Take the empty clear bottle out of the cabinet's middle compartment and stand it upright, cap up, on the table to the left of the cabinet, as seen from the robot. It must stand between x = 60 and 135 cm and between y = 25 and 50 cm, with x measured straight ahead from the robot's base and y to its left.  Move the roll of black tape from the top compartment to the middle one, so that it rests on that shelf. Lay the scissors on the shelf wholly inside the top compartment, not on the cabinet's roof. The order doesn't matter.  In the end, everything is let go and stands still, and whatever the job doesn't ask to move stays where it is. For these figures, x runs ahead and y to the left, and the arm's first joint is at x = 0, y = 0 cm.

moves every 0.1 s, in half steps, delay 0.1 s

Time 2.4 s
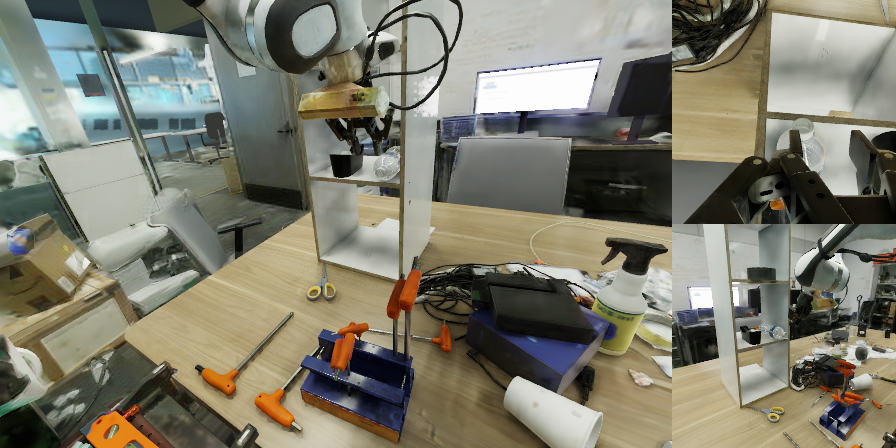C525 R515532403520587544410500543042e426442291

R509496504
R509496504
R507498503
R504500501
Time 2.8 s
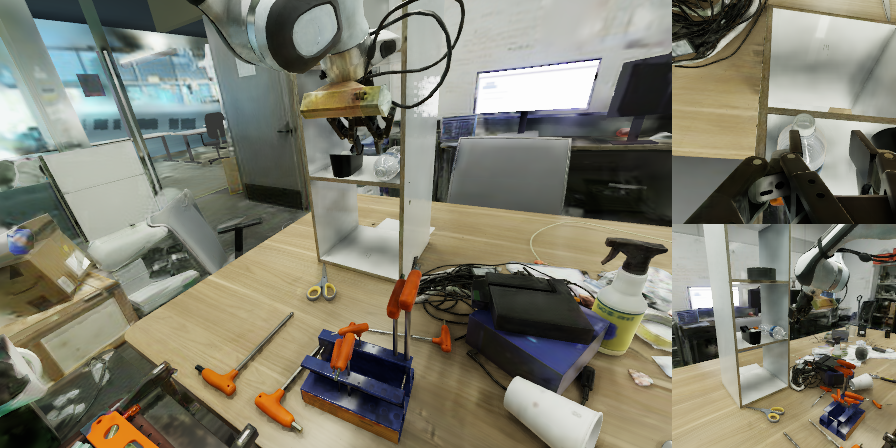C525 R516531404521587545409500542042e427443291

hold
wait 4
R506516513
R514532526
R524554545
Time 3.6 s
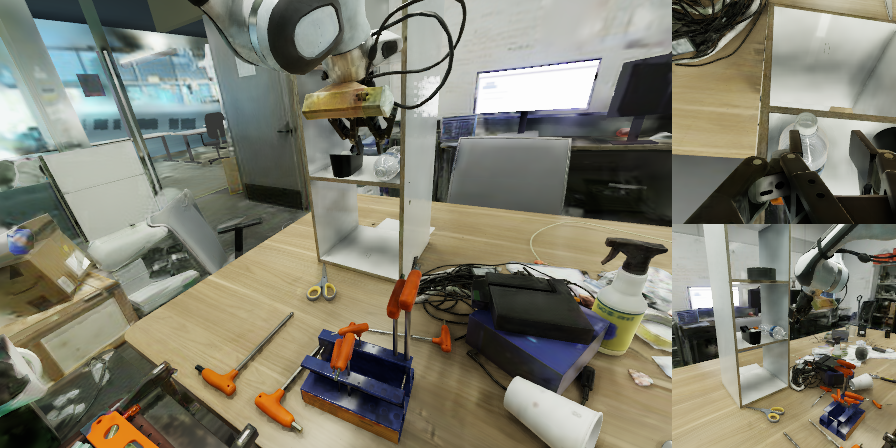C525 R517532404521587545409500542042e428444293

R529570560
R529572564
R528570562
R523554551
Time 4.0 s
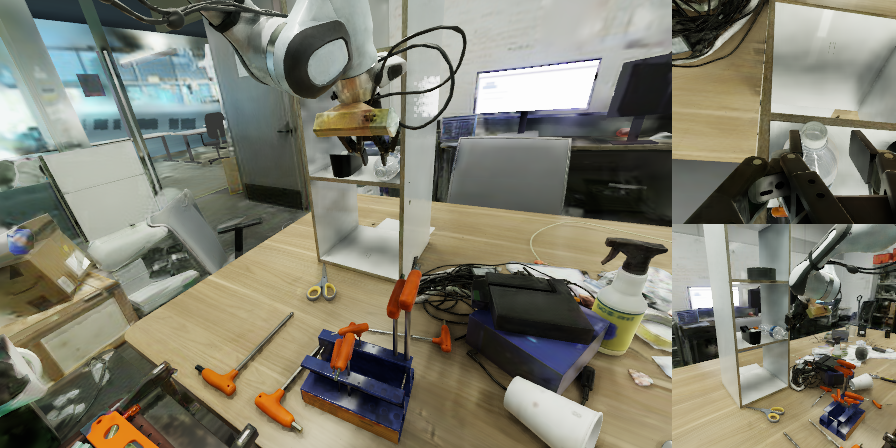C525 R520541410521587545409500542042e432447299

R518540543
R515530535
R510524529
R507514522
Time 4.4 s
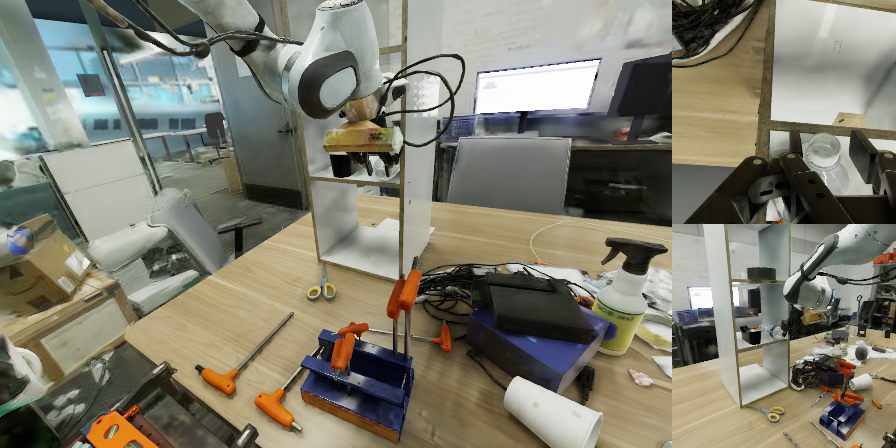C525 R523548415521587545409500542042e436451306

R503508516
R500502511
R497498507
R496498505
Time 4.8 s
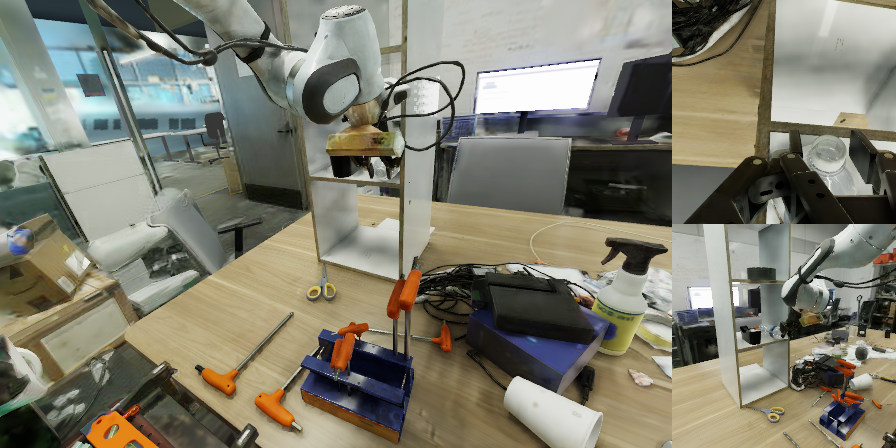C525 R524550417521587545409500542042e437452308

R496498505
R497498503
hold
hold
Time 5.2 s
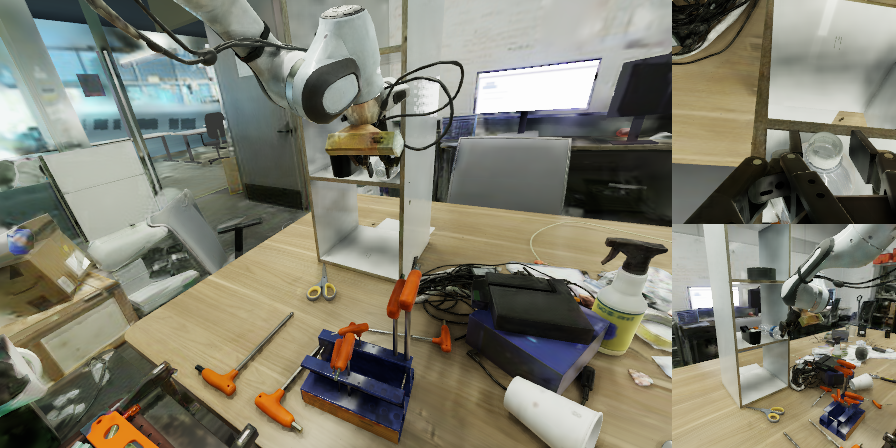C525 R524550418521587545409500542042e438452308

hold
hold
hold
hold
R498500499500500500460
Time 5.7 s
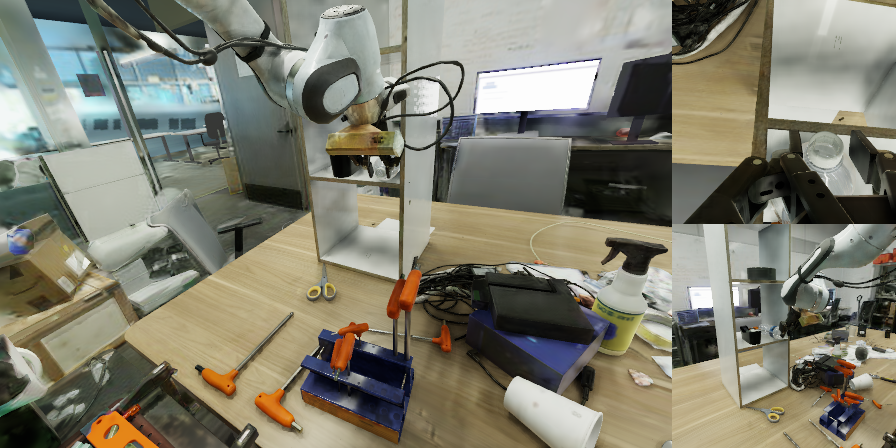C525 R524550418521587545409500542042e438452308

R500500500500502500460
R500500500500502500462
R500500500500502500472
R500500500500502500475
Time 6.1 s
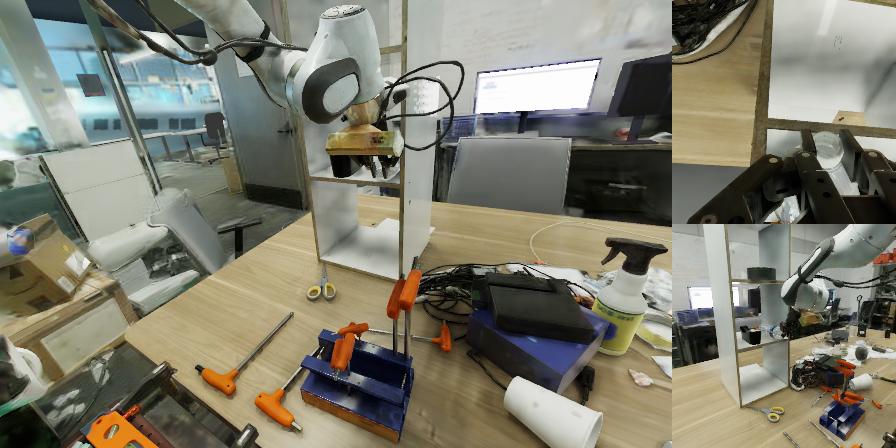C525 R524550418521587545409500542025e438452308

R500500500500502500475
R500500500500502500475
hold
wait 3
R495486492
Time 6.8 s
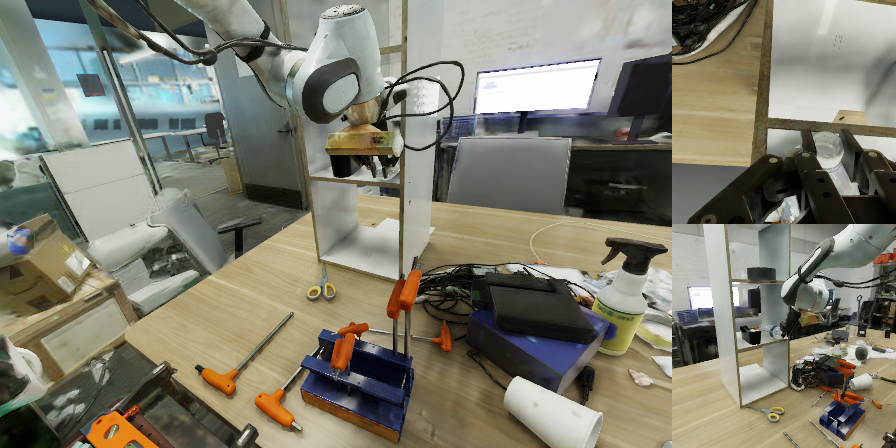C525 R524549418521587546410500543025e438452308

R490472486
R486462480
R484452475
R483464472
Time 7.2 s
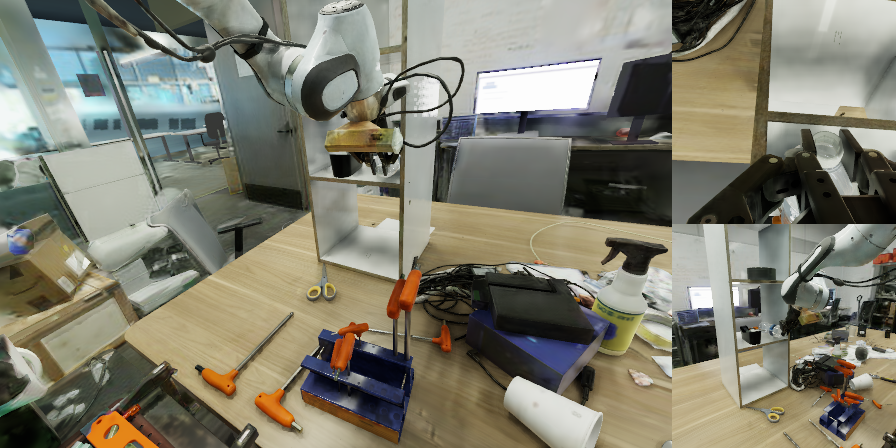C525 R524547418522586546410500543025e437452307

R481478471
R483492472495498502490
R482500474492496504490
R483500477492496504490
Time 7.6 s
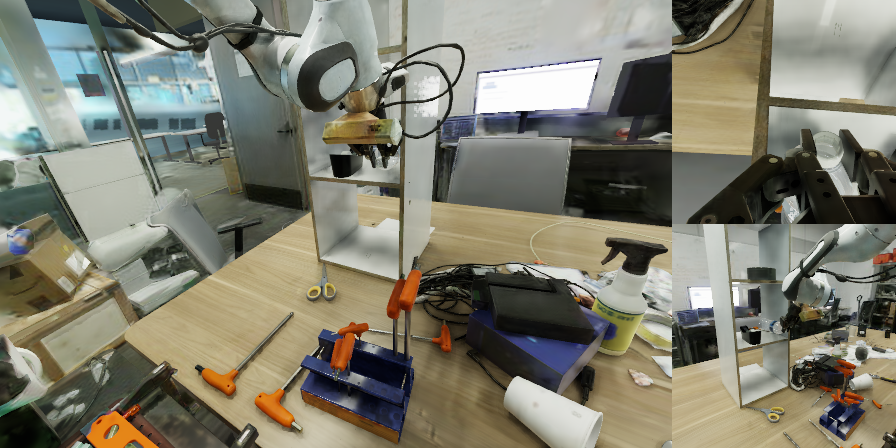C525 R524543418523585547410500544025e436450305

R485500477492496504490
R488496481
R490496486
R492496493
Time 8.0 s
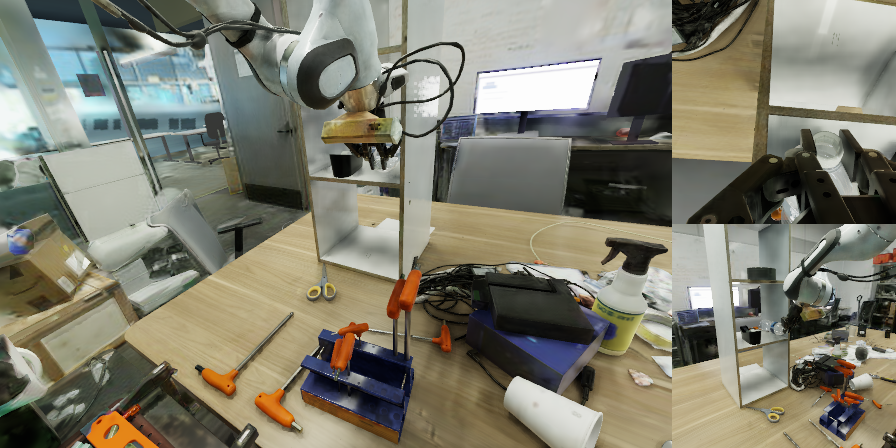C525 R523543415521587545409500542025e435450304

R496500499
hold
R501502503
R503502503
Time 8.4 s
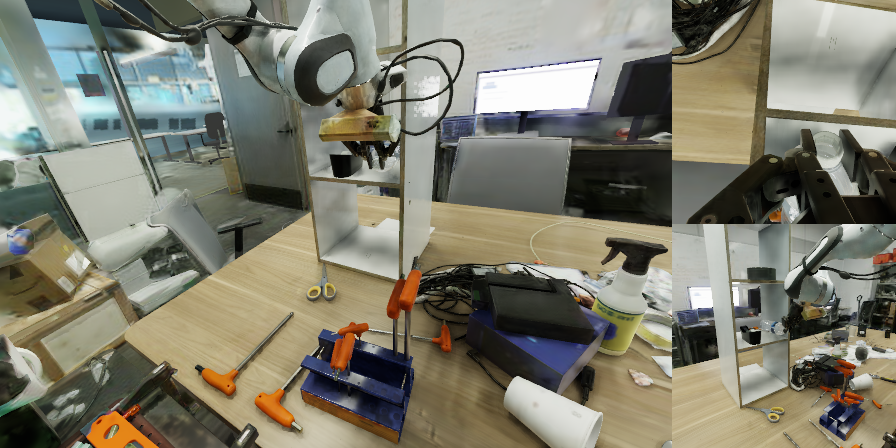C525 R521543414521587545409500542025e434449303

R503502503
R503502503
R503502503
R503502503
R503502503
R503502503
R492496482
R478490462497500501490
R451478420495500502490
R426464385492500504490
R401452354490500505490
R383444334489502507490
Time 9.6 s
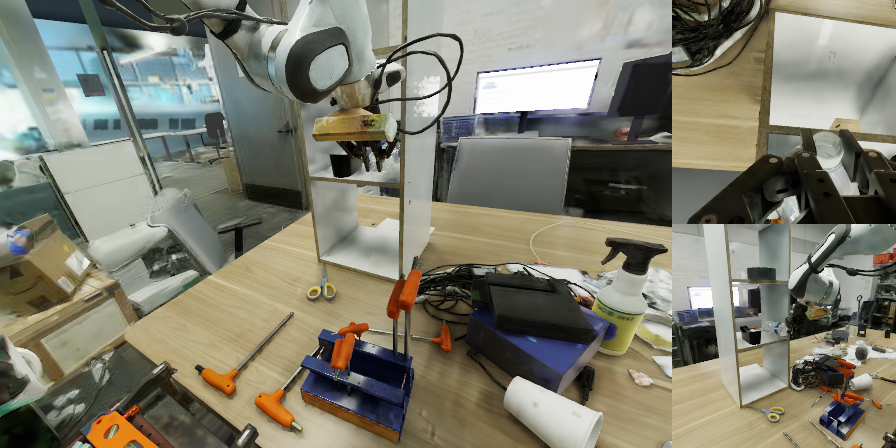C525 R518542406520589542409501542025e430446297

R356450342485510518490
R336460357482520530490
R331480409478534541490
R336494460477544549490
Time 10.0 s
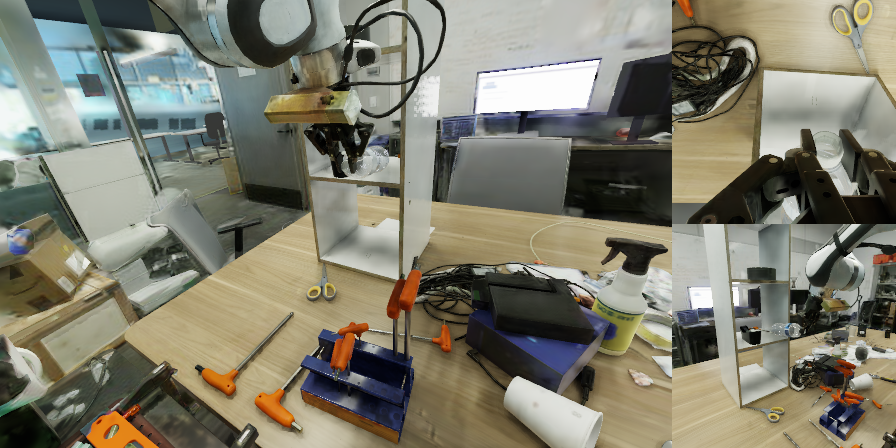C525 R500536386513594533413495548025e419439280

R353512509476550553490
R374524545475554557490
R389528569476558559490
R399528588477558562490
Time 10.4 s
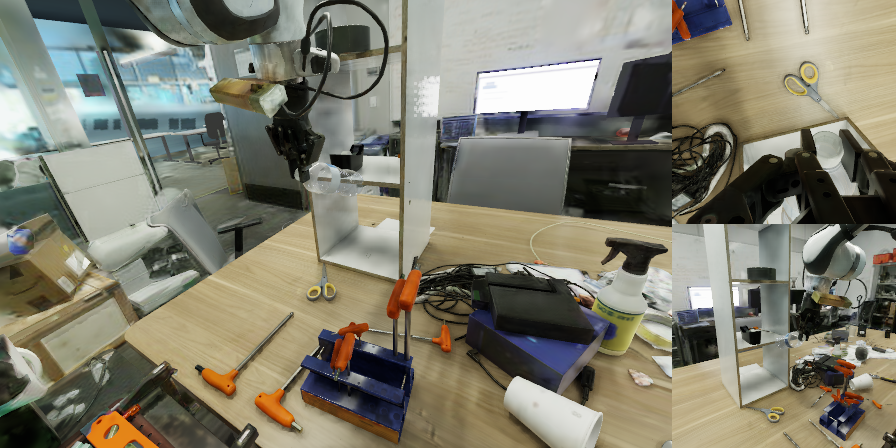C525 R477538383494598519431482570025e414439276

R404528597476558564490
R405526599478558564490
R404526603478558564490
R401524604478560564490
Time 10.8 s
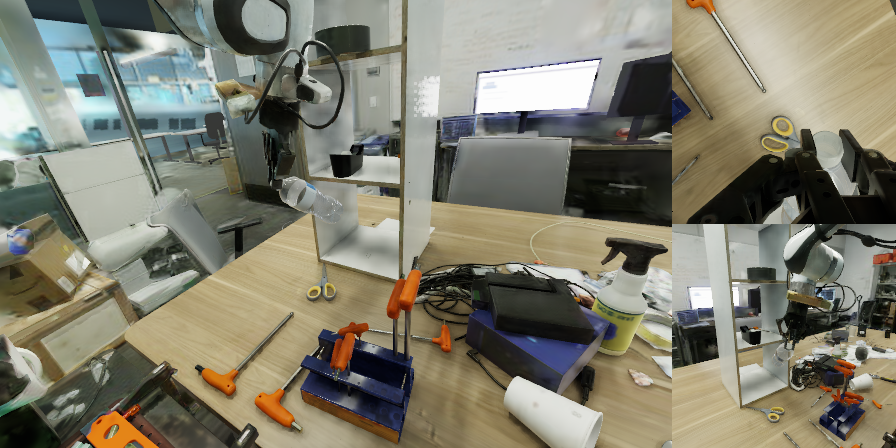C525 R461543393470595512462476589025e420441287

R400526608478560564490
R399526610480560565490
R400530619482560566490
R401534627482562566490
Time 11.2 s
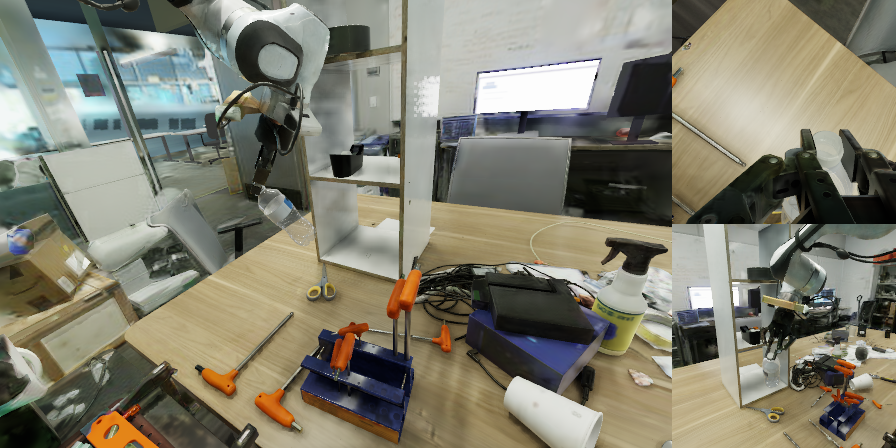C525 R447548405447583515498481598025e426445299

R408542643485562563490
R415550658488564562490
R442564677496562550490
R465574690502560541490
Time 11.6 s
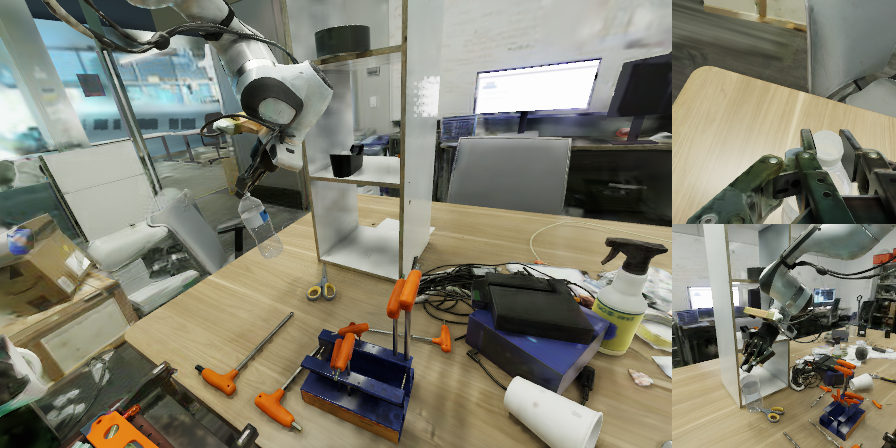C525 R431556424429564530535496593025e432453312

R490580693508556531490
R504582694510552525490
R512588662509542521490
R514592633509534516490
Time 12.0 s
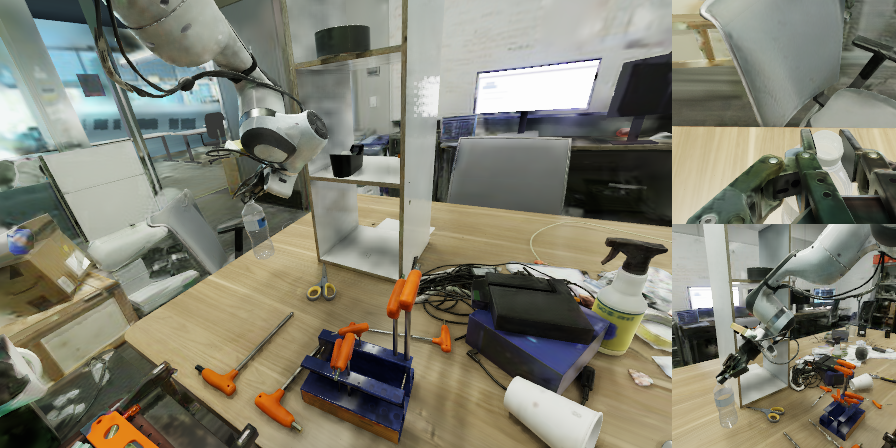C525 R428569447431555547557500582025e436464324

R517588592507524511490
R517578564508516507490
R515558544507510503490
R514540537508508501490
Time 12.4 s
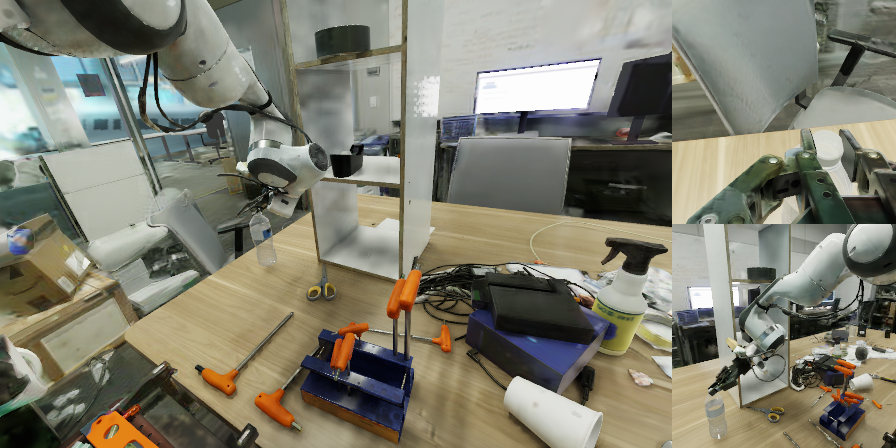C525 R428581454432552552562503578025e439474332

R511520532508508501490
R510506529508508501490
R509498527508508501490
R510494525508508501490
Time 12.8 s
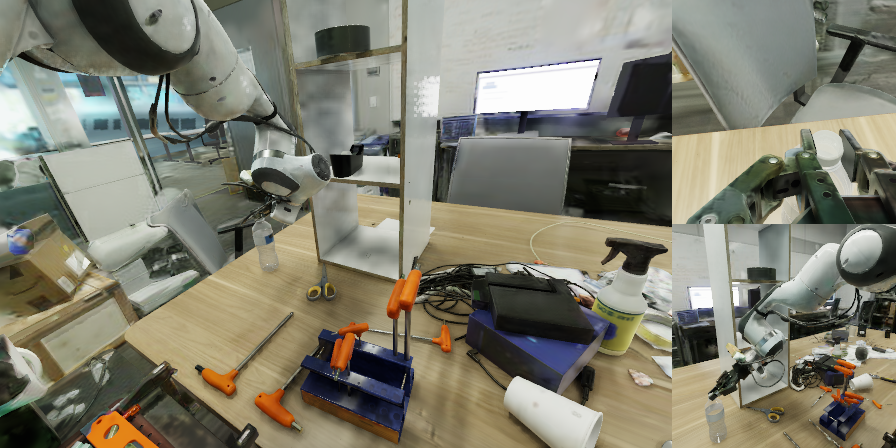C525 R429585456432552552562503578025e440477334

R508494524508508501490
R508498520506506500490
R507500511
R505502504
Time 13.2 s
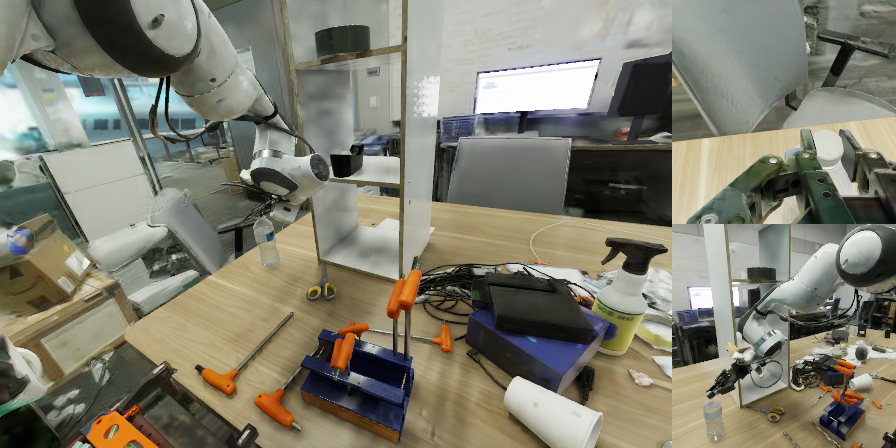C525 R429585458434551555564501577025e440478335

R504500501
hold
hold
hold
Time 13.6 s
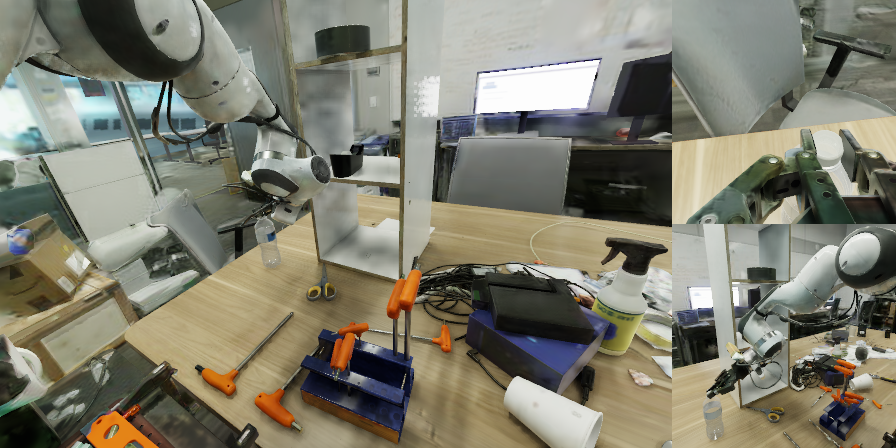C525 R430585459434550556565500576025e440479335

hold
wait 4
R499500497500500500540
R499500497500500500540
R499500497500500500540
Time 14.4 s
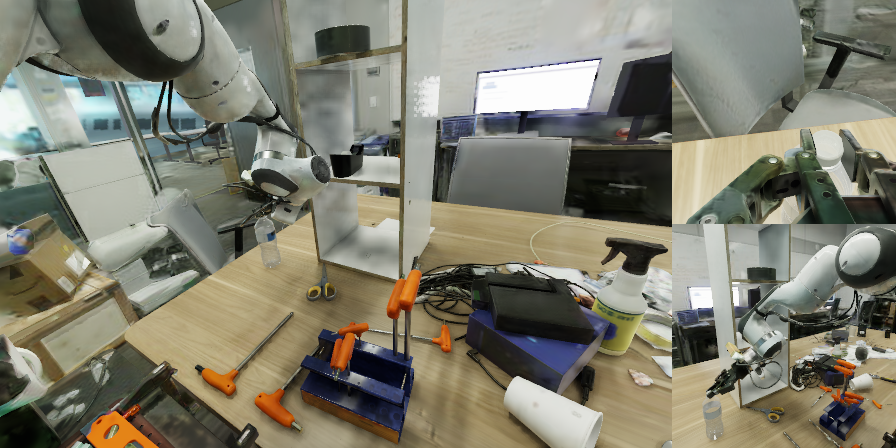C525 R430585459434550556565500576034e441479335

R499500497500500500534
R499500497500500500525
R499500497500500500516
R499500497500500500506
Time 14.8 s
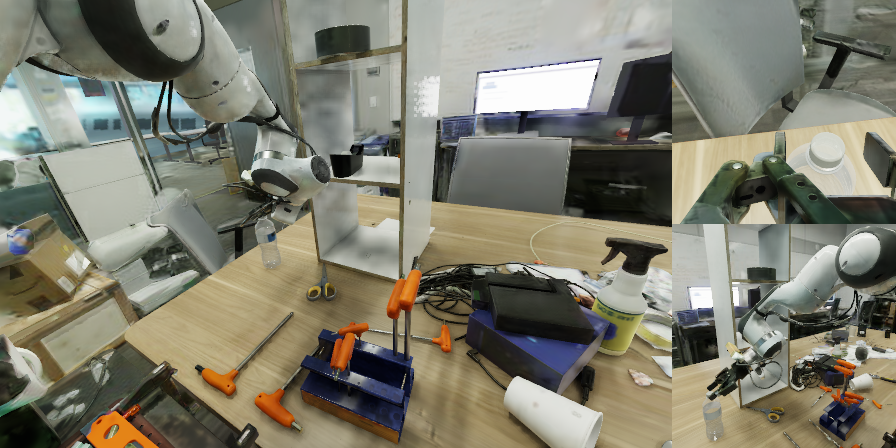C525 R430585459434550556565500576065e440478335

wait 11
R504474495
R509450493
R519404484497498497500
R528368472496496494500
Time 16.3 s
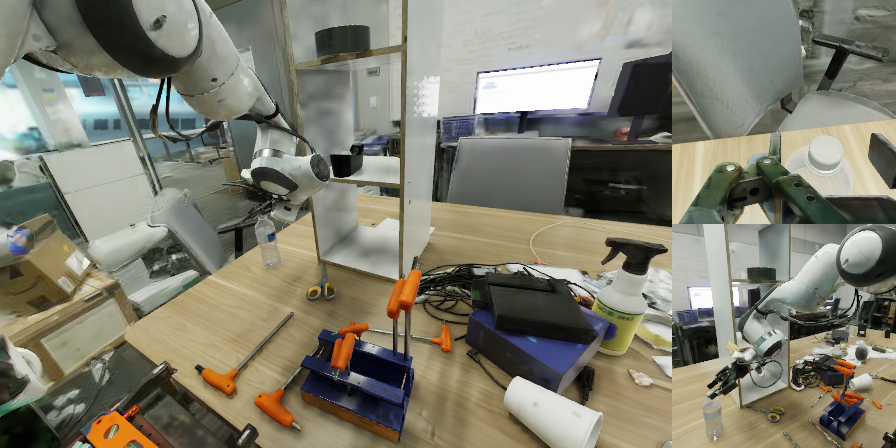C525 R430582459434550557565499576068e440476333

R541342453487490482500
R552330436482482474500
R561332422475476459500
R568338416470472450500
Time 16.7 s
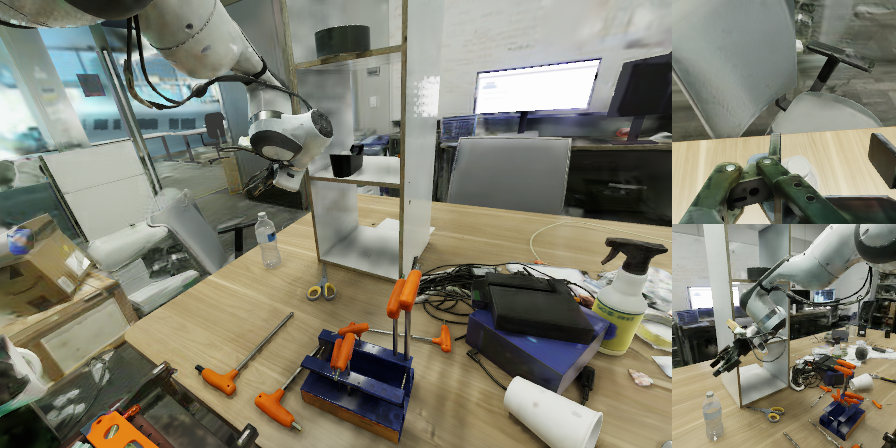C525 R437560457437557553561494579068e437466326

R570348415466472442500
R570352422464470437500
R575356430464470435500
R582358435465472434500
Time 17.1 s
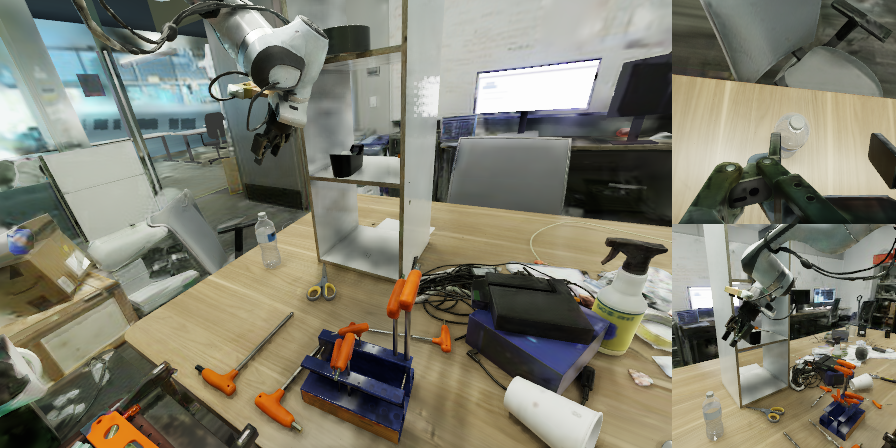C525 R447536445450579535545489589068e431455316

R591360440468472432500
R598360445468474431500
R602360449471474429500
R607358453473476428500
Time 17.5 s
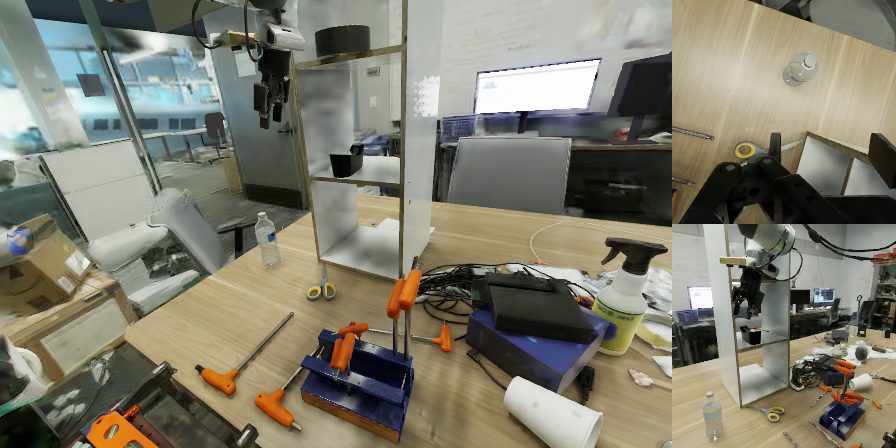C525 R458513435475595518525488596068e427451312

R611356454478476428500
R615356455481474427500
R621354458483472425500
R622354458485472426500
